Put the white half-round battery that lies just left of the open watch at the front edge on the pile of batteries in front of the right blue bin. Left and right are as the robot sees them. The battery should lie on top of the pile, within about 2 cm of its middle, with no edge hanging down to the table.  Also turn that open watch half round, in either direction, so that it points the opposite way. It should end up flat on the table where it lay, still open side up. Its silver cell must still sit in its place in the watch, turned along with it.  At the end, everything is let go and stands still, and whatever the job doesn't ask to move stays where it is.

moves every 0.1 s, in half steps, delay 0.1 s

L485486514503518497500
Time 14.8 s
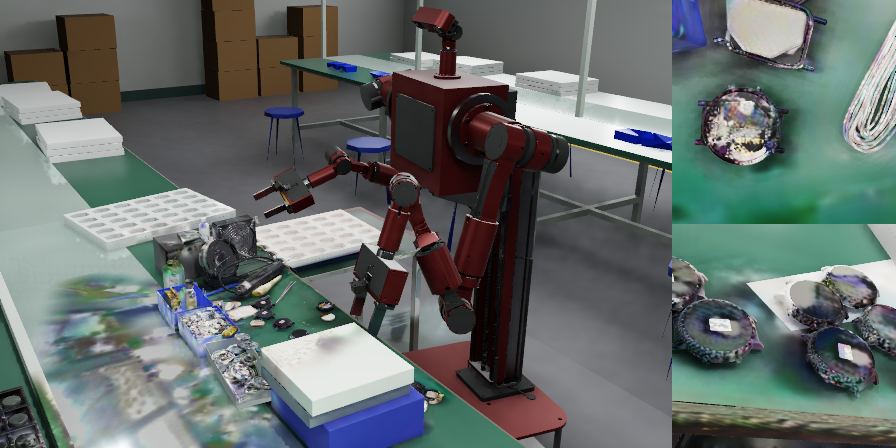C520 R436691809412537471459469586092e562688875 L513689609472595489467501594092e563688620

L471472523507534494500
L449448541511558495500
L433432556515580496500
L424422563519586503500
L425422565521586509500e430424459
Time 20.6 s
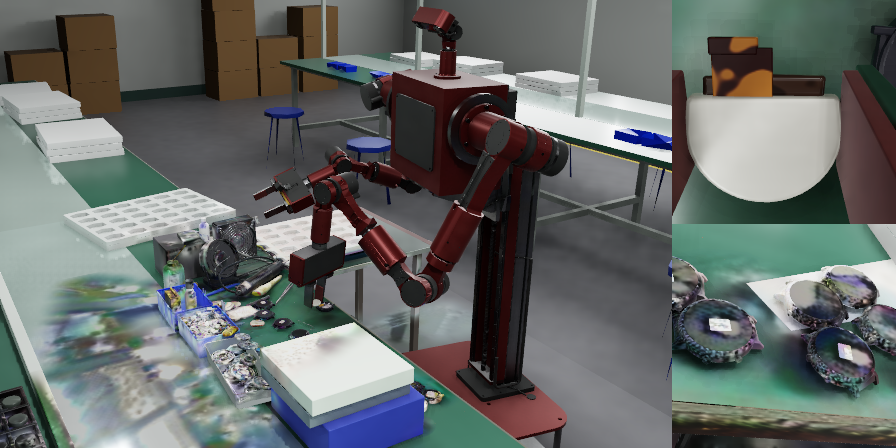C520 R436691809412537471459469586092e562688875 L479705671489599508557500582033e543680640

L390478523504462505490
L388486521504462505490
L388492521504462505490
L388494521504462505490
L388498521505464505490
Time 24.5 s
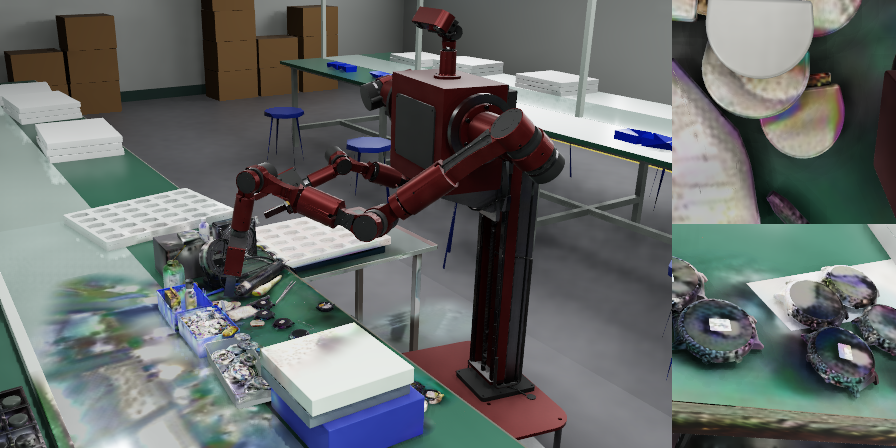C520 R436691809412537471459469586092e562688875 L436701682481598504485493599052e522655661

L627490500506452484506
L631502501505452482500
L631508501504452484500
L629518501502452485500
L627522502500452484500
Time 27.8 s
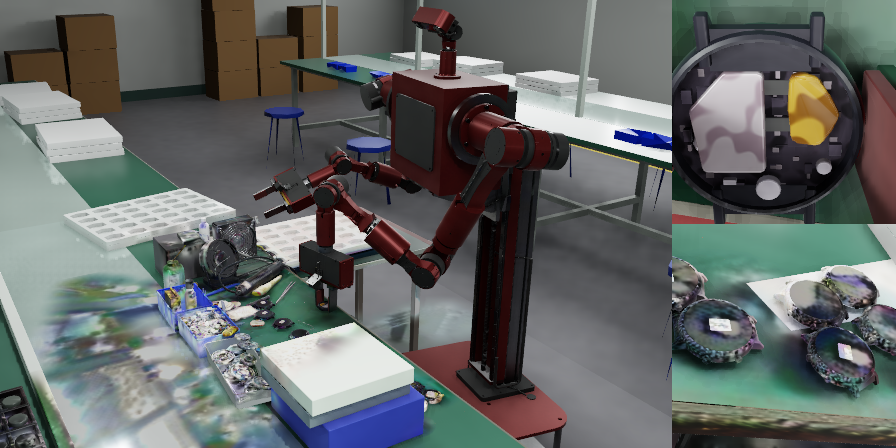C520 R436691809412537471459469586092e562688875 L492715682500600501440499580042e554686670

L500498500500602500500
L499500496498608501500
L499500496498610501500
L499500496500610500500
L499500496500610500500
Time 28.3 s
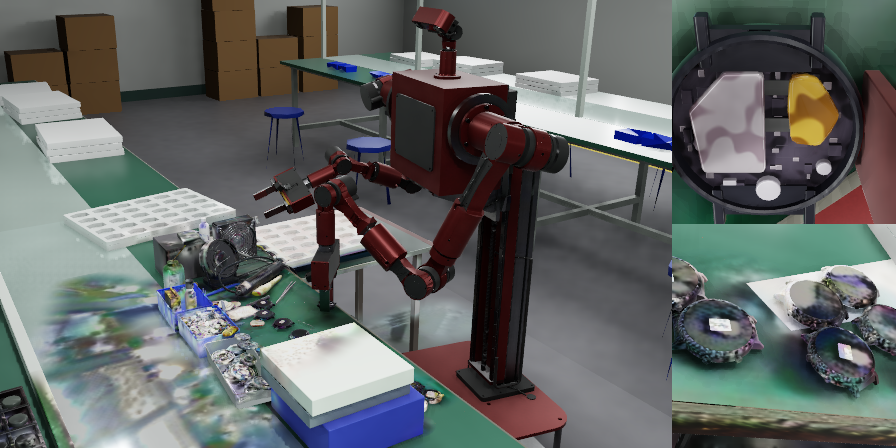C520 R436691809412537471459469586092e562688875 L492715682501600501537499593042e549685653

L499500496501610502500
L499498496498610501500e479480446
L499498496498610501500e480480458
L499498498500610500500
L499500496500610500500
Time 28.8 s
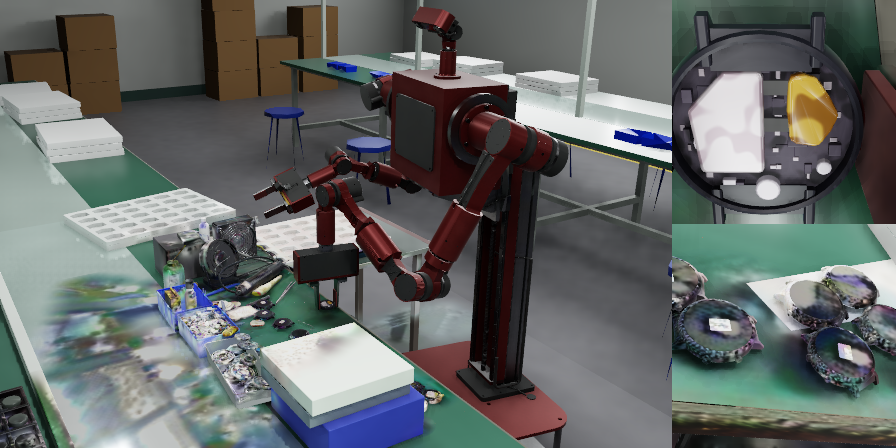C520 R436691809412537471459469586092e562688875 L492715682501600501599499512041e542680637

L499500496500608500500e484480467
L499500496500596500500e494492487
L500502500500584500500
L502506499500554500500
L499504498500528500500e510512512
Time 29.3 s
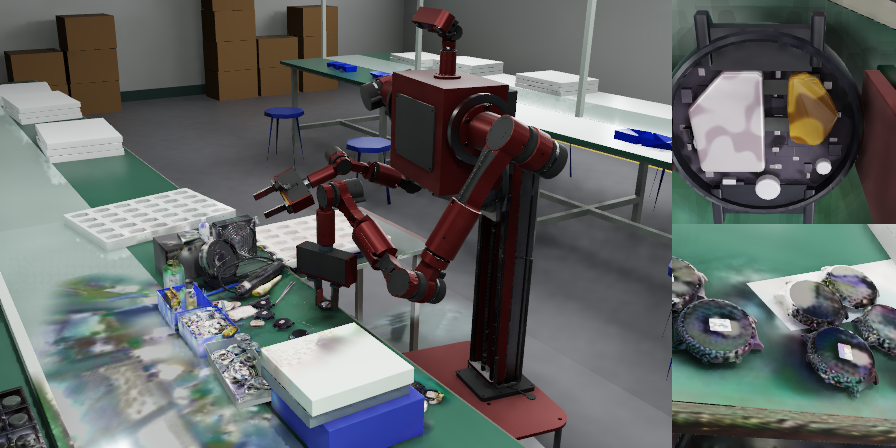C520 R436691809412537471459469586092e562688875 L492715682501600500576500435042e539675630

L500506500500514500500e520528534
L503506503
hold
Le505508511
Le505508511
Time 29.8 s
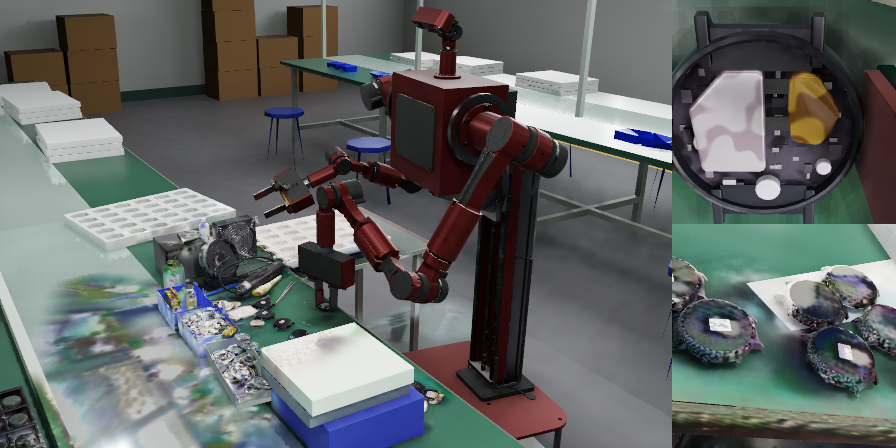C520 R436691809412537471459469586092e562688875 L492716682500600500572500430042e541677632

hold
hold
hold
L500500500500500500514
L500500500500500500511
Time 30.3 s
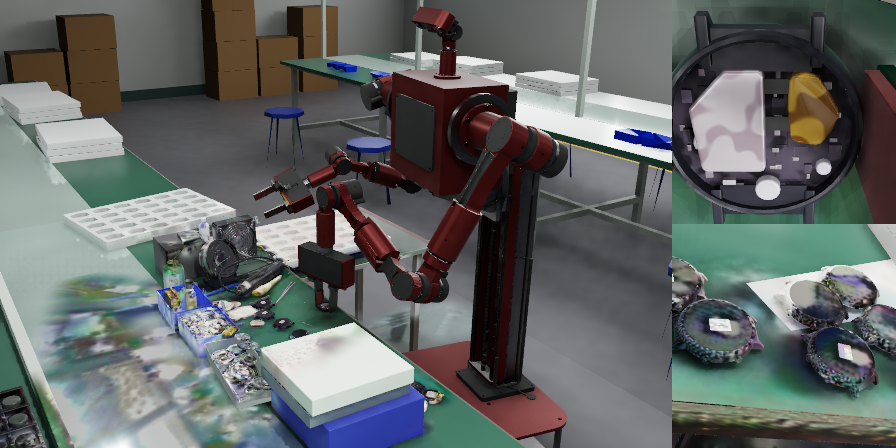C520 R436691809412537471459469586092e562688875 L492716682500600500572500431050e541678633

hold
hold
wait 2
L500482500
L502462501
L512436507500500500507e493500543
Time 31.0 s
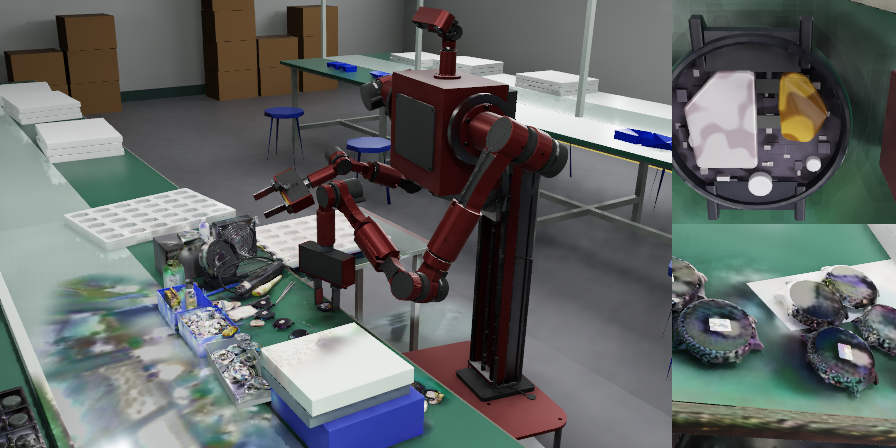C520 R436691809412537471459469586092e562688875 L493712682501600500572500431053e541678635

L521418509500500500507e490500559
L520436513
L517460508
L509482504
L501496502e503504512
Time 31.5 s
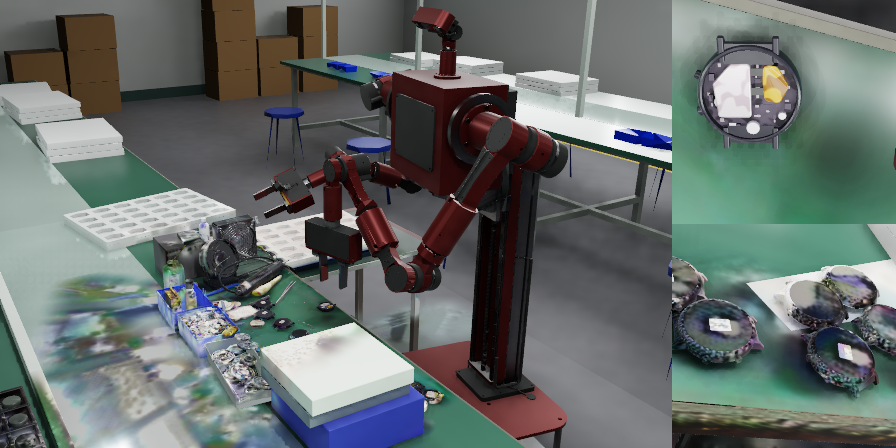C520 R436691809412537471459469586092e562688875 L497699683500600500572500430059e538677643

Le505504509
hold
hold
hold
hold
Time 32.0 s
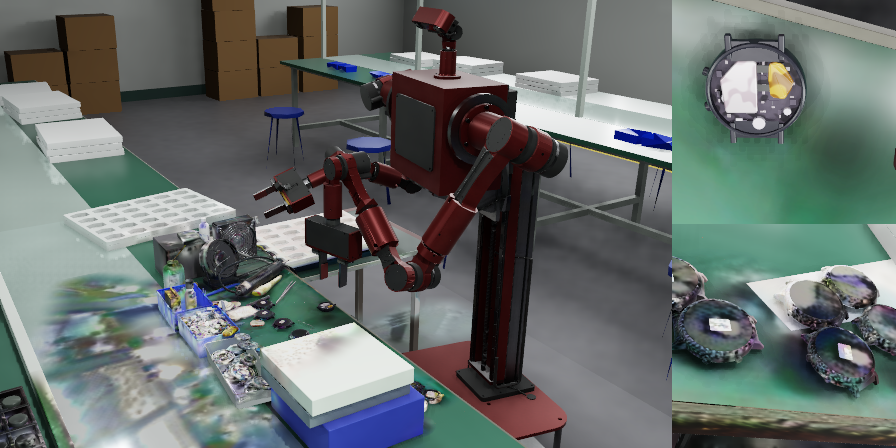C520 R436691809412537471459469586092e562688875 L496698683500600500572500430059e538677644

hold
hold
hold
hold
hold
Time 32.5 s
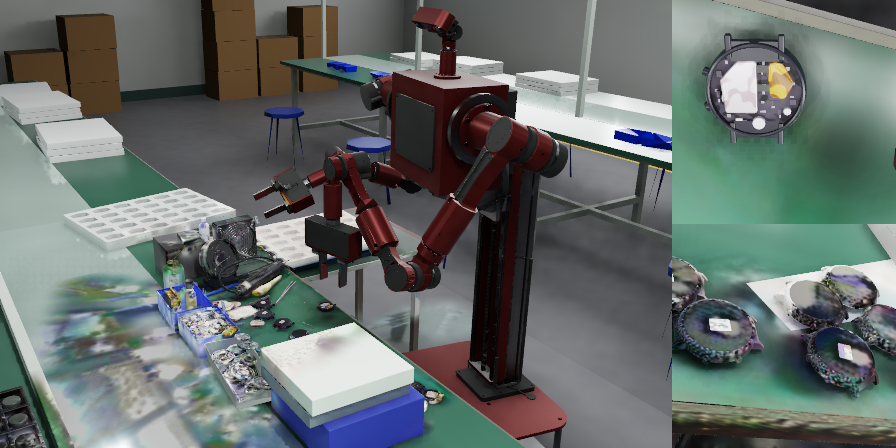C520 R436691809412537471459469586092e562688875 L496698683500600500572500430059e538677644

hold
hold
hold
hold
hold
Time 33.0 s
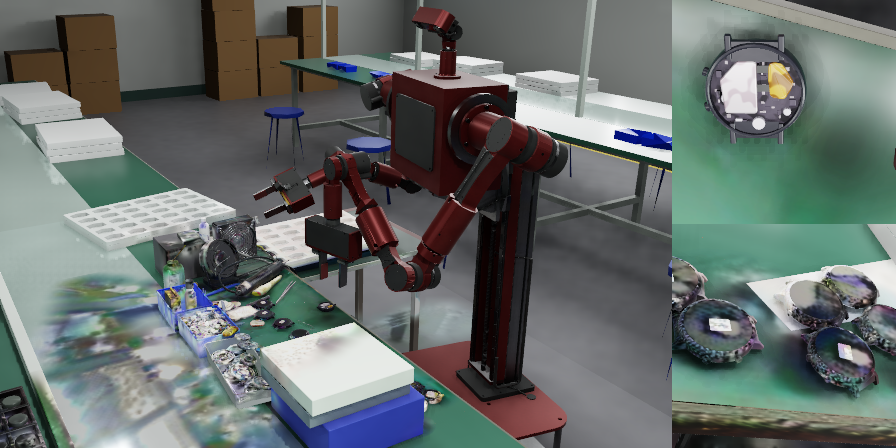C520 R436691809412537471459469586092e562688875 L496698683500600500572500430059e538677644

done
